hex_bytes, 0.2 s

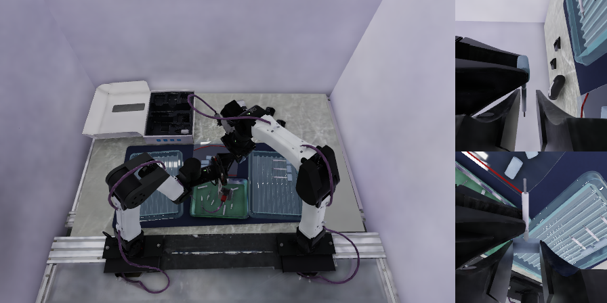R 68 816 470, -15 97 18, 78 0 63, 31. L 43 828 474, 93 6 36, -5 100 -6, 19. Camera 965, 2 86 52, 100 -3 0

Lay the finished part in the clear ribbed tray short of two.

7DF7FF7F780980D7F9FFF8008177817D78037A0C46
